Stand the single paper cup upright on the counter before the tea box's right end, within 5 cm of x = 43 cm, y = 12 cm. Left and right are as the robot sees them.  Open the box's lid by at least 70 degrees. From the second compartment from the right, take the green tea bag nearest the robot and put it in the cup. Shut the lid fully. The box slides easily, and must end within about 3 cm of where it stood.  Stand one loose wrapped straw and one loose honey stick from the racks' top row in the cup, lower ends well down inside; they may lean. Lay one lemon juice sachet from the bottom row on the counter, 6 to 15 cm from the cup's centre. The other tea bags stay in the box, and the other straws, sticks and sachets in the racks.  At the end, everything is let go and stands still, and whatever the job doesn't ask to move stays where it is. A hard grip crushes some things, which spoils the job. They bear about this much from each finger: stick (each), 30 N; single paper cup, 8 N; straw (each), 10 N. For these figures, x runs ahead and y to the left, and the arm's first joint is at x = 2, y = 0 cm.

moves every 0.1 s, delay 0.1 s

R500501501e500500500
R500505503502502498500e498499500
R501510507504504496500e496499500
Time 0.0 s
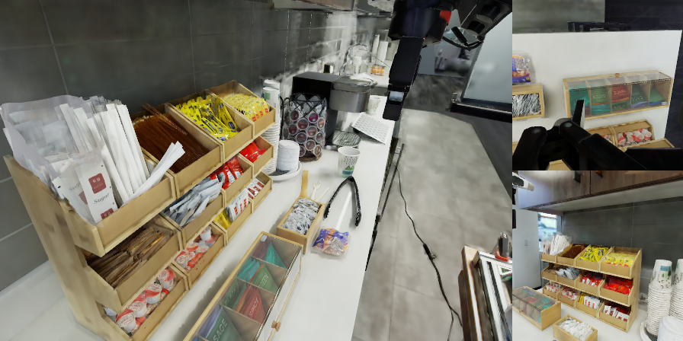C528 R553536355488597478455475414089e674477330

R501517512507506494500e493498501
R501523517510508492500e490497501
R501528522513511491500e487497501
R500531526516512490500e485496502
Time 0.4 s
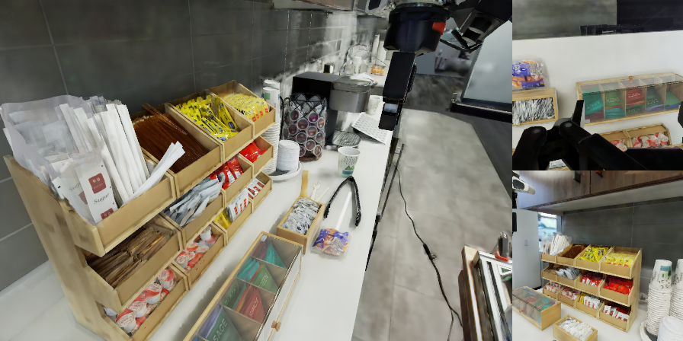C528 R554540358493599484450483415089e672477331

R500534530519514489500e482496502
R499535532522514490500e480496502
R498536534524515490500e478496502
R497535536526514492500e476496503
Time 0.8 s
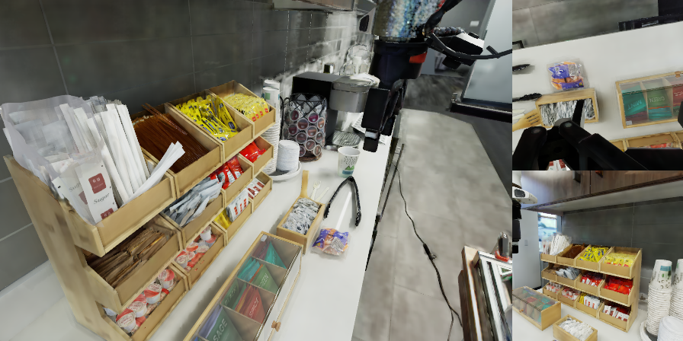C528 R555551366504600504439506421089e668476332

R496534537527514493500e475496503
R493532537529512496500e474497503
R490530535530510498500e473497503
R485529532530508501500e472498503
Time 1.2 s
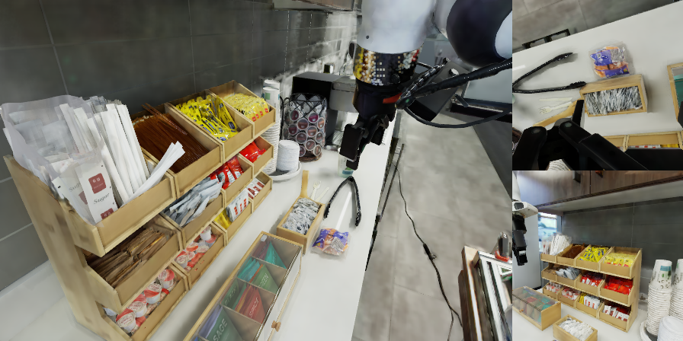C528 R554561377514594531431532435089e661475333

R481528528530505504500e471499503
R477527524529502507500e470499504
R473528517528499509500e470500505
R469529510525496511500e469501505
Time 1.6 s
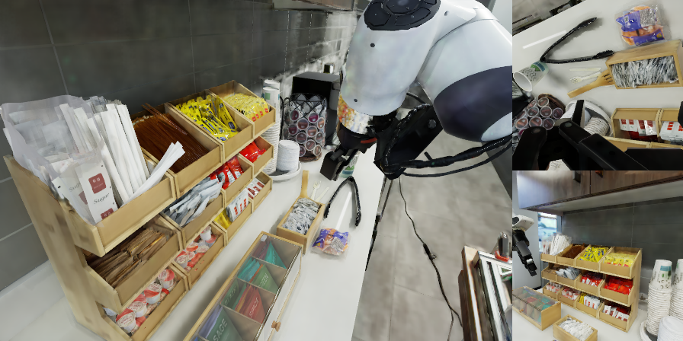C528 R549570384514580559427548451089e652474334

R466530502522493513500e469502505
R464532494519490515500e470503506
R463535486515488516500e470503506
R464538477511485517500e471504506
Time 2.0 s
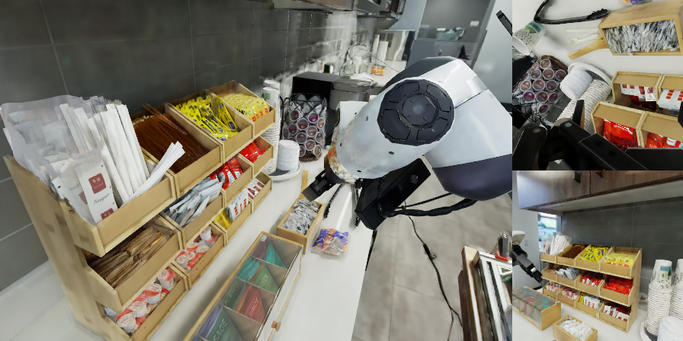C528 R539579384499564577425550457089e643475336

R465540469507483517500e472505506
R468542462503482517500e473505507
R473544456499481516500e474506507
R478545450495481514500e475506506
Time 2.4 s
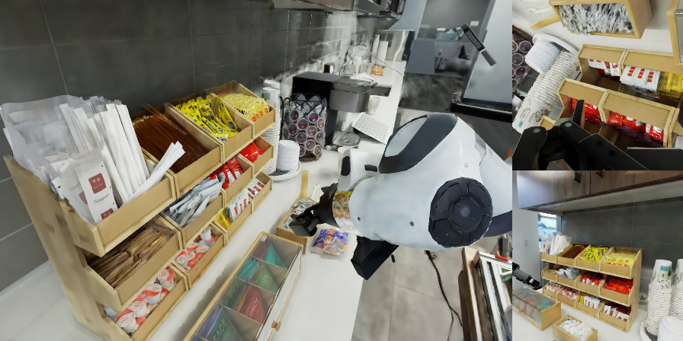C528 R529590374474555580426541447089e635476337

R483546444492481513500e477506506
R489544441490482511500e478507506
R494543440488482510500e479507506
R499541442487483508500e481507507
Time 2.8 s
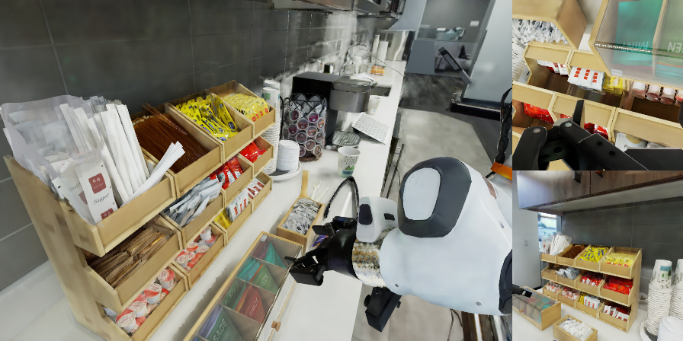C528 R524604357451554568434528430089e628478339

R504539447486485506500e482506507
R508536451486487504500e484506507
R510533455486488502500e486506506
R511528459487489501500e488505506
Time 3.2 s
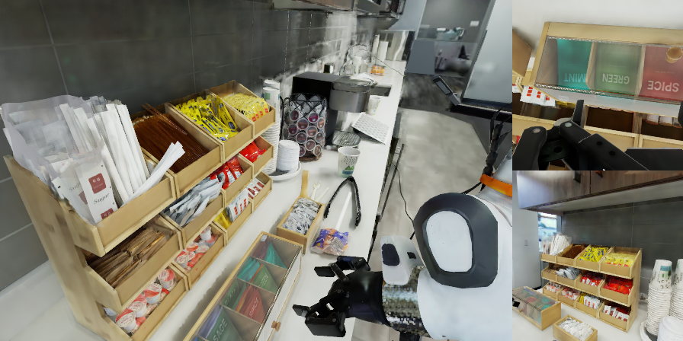C528 R525615340437558551445514417089e623480340

R511524465488491501500e490504505
R510519471490493501500e492504504
R509515479492495500500e494503504
R506510486494497500500e497502503
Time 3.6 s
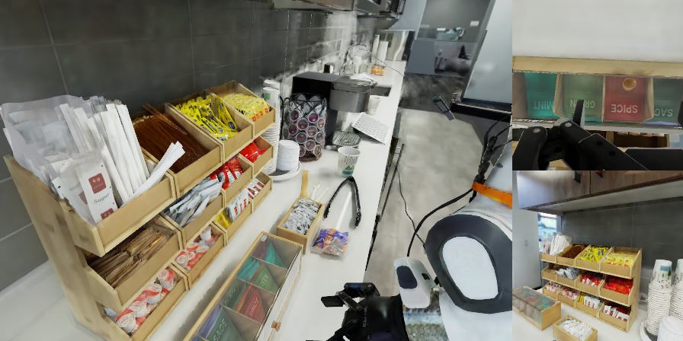C528 R528622329432562539453504412089e619481341

R504505492496498500500e499501502
R502502496497499500500
R501501498
hold
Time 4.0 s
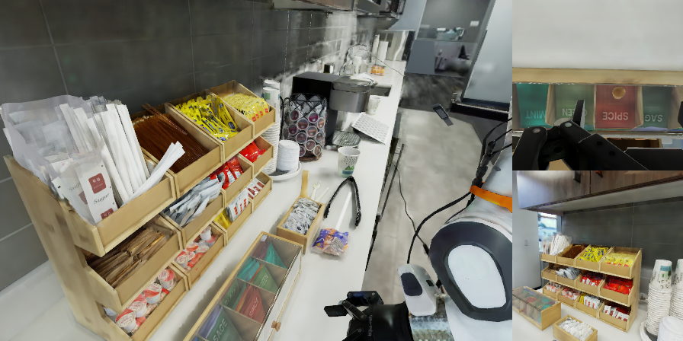C528 R529624326431563536455501411089e618482341

hold
hold
hold
hold
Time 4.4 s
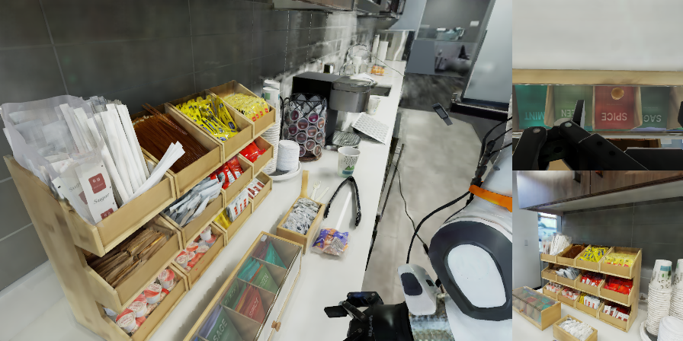C528 R529624326431564535455501411089e618482342

hold
hold
hold
hold
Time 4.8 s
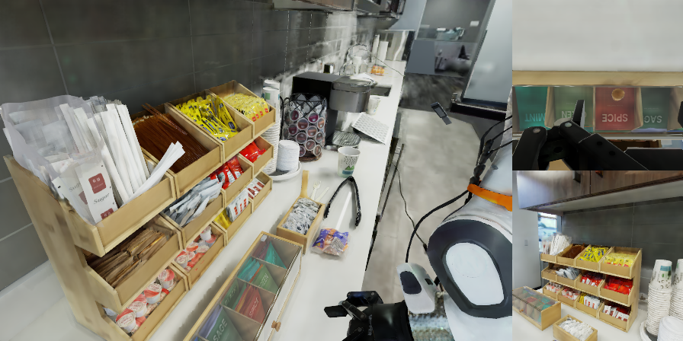C528 R529624326432564534455500411089e618482342

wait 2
R489506506500500500460
R477512512500500500460
R478512512500500500460
R473517514500501499460
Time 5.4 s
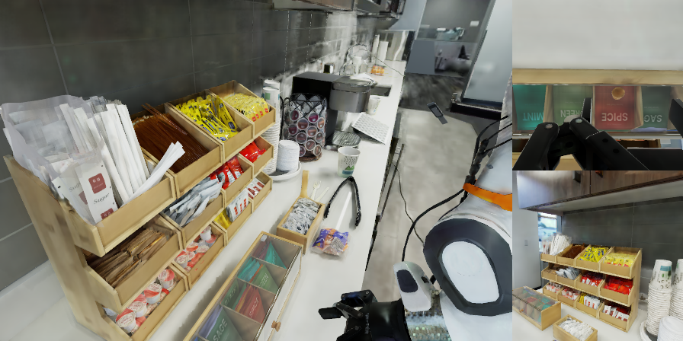C528 R527625327431564534456500410071e617482343

R472519512500501499470
R471519511501500499479
R477516509502500499489
R479515509
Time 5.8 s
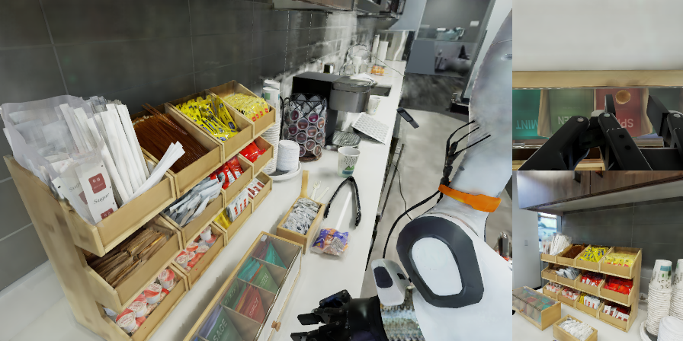C528 R521628331431565533455498411037e612486347

R481513508e479517518
R481511508e481516518
R483511508
R484510507
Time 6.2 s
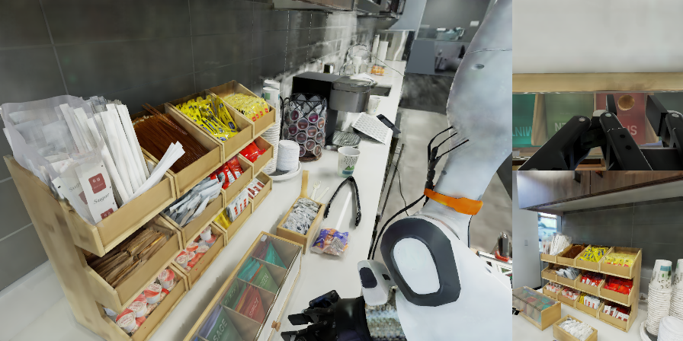C528 R518631333432565533455498411036e608489351

R485509505
R485508504
R485508504
R488507504
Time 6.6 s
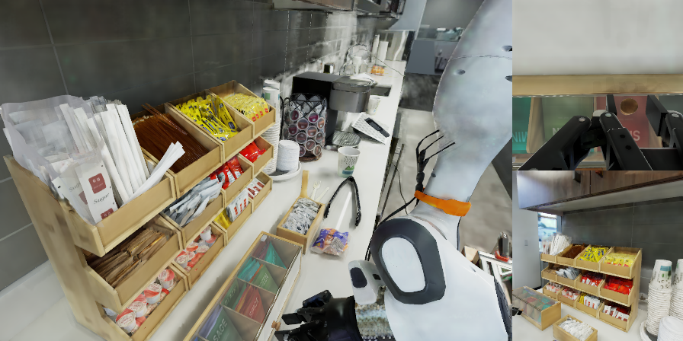C528 R515632334432565533455498411036e605491354

R491506504
R493505504
R494504504503500500500
R494503505503500500500
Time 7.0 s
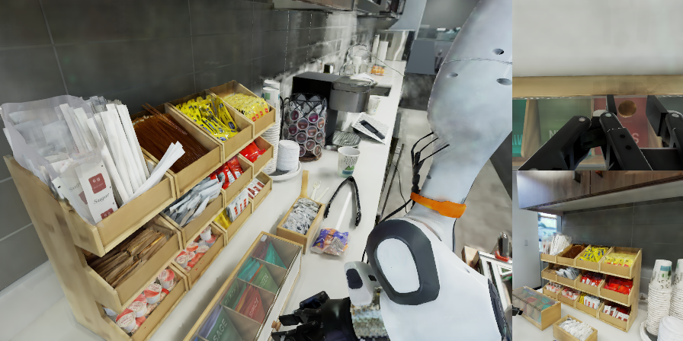C528 R514633333432565533455498411036e604492354

R494503505503500500500
R495504504
R497504502
R498503501
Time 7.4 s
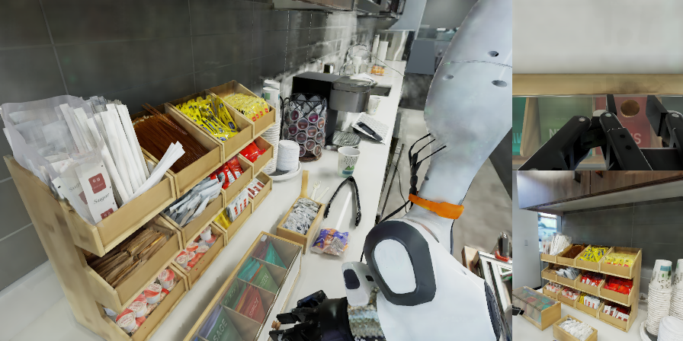C528 R513633335432565534455499411036e603493355

hold
hold
R499498500
R499497500
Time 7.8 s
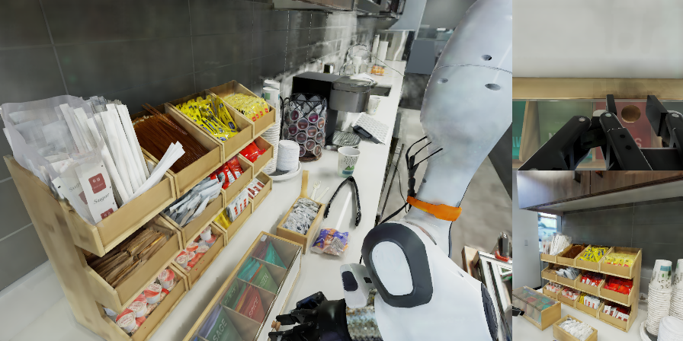C528 R512634335432565534455500411036e602493355

R499497500
R499497500
R499497500
R499498500
R500498500
R500498499
R500498499
R501498499
R501498500
hold
R501498500
R501498500
R501498500500500500464
R501499501500500500464
R502499501500500500467
